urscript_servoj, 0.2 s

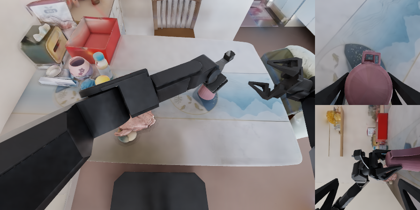R joints -13 34 -8 -73 -121 -2 80, 555 -331 213, 42 91 1, 0 1 -100, 99. L joints 49 7 -71 62 45 8 -53, 594 -204 119, 33 -48 -81, -81 -58 1, 61. Torso joints 53. Base. Camera 218 24 573, 50 0 -86, 1 -100 1
servoj([-0.2194, 0.5868, -0.1333, -1.2770, -2.1086, -0.0414, 1.4020]) # right
rq_move(3) # right
servoj([0.8603, 0.1240, -1.2369, 1.0878, 0.7771, 0.1439, -0.9313]) # left
rq_move(100) # left
set_torso([0.053])
set_base([0.000, 0.000, 0.0000])

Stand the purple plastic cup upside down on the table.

servoj([-0.2194, 0.5876, -0.1333, -1.2766, -2.1086, -0.0414, 1.4020]) # right
rq_move(1) # right
servoj([0.8502, 0.1340, -1.2495, 1.0448, 0.7727, 0.1323, -0.9043]) # left
rq_move(115) # left
